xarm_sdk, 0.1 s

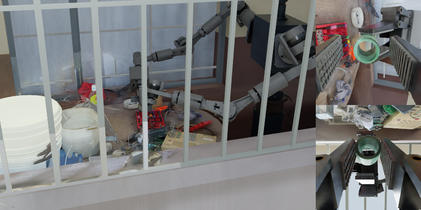R 602 47 193, -1 94 -35, -100 -2 -1, 27. L 605 87 198, 8 -94 -33, -1 -33 94, 50. Camera 666 1770 871, -8 -92 -39, -100 8 0
right.set_servo_cartesian([602.3, 47.1, 193.1, -178.3, 69.5, -87.3])
right.set_gripper_position(287)
left.set_servo_cartesian([605.2, 86.8, 198.1, 109.3, -1.9, 4.3])
left.set_gripper_position(529)

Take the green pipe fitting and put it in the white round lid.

right.set_gripper_position(0)
left.set_servo_cartesian([605.4, 86.6, 198.1, 109.3, -1.9, 4.2])
left.set_gripper_position(561)
